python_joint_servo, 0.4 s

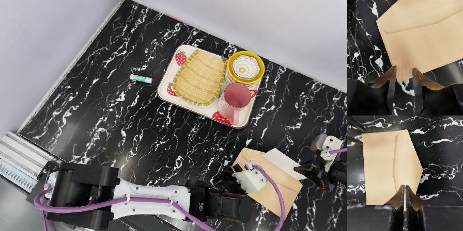R joints -12 114 93 -78 -47 -94, 363 -280 128, 6 73 -68, 98 -16 -8, 1. L joints -68 122 79 0 -33 -27, 269 -152 50, 73 -37 -57, -46 -89 -1, 26. Camera 148 1 766, 28 15 -95, 47 -88 0
right.servo_j([-0.211, 1.990, 1.631, -1.361, -0.813, -1.646])
right.gripper.move(0.001)
left.servo_j([-1.194, 2.135, 1.376, -0.002, -0.568, -0.467])
left.gripper.move(0.026)

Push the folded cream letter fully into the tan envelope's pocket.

right.servo_j([-0.214, 2.012, 1.579, -1.393, -0.826, -1.700])
right.gripper.move(0.000)
left.gripper.move(0.025)
